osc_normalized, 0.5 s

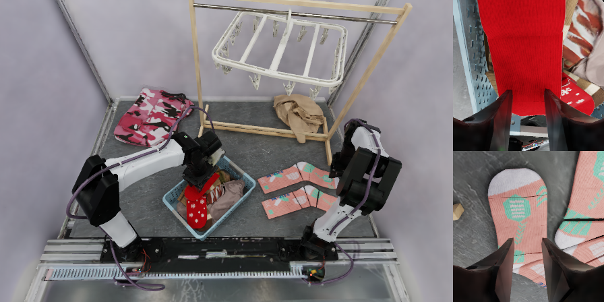R 271 -443 81, -10 -22 -97, -92 38 1, 29. L 200 87 110, 15 -10 -98, -60 -80 -1, 32. Camera -193 1 891, 57 -2 -82, -1 -100 2

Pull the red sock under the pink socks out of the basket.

[0.000, 0.000, 0.000, 0.000, 0.000, 0.000, 0.30, 0.000, 0.000, -0.079, -0.005, 0.002, 0.002, 0.27]
